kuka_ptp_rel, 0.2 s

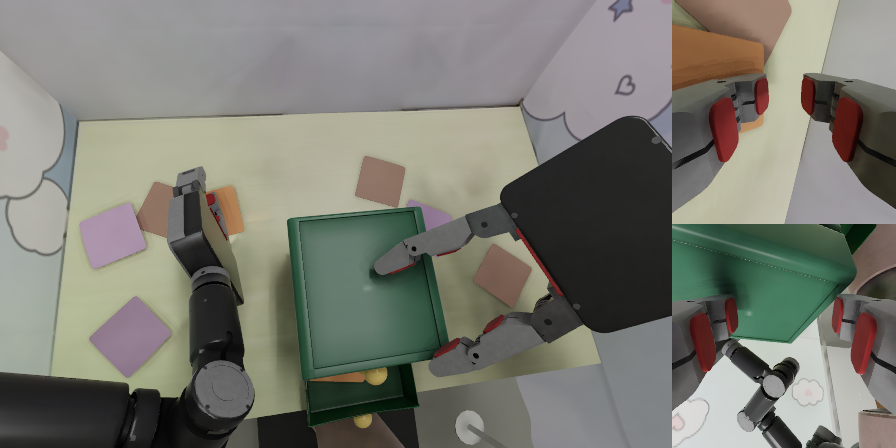R joints -46 104 -119 105 64 -119 -30, 274 -36 246, -26 61 -75, -94 -33 6, 106. L joints -133 -84 -145 -84 3 94 132, 540 261 41, 75 21 -62, 60 17 78, 41. Camera 285 102 629, 26 -14 -95, -11 -99 12

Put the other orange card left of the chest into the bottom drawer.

R: GRIP(105.5)
L: PTP_REL {A1 0.45, A2 -0.28, A3 0.19, A4 0.67, A5 0.22, A6 -0.04, A7 -0.32}
L: GRIP(37.9)
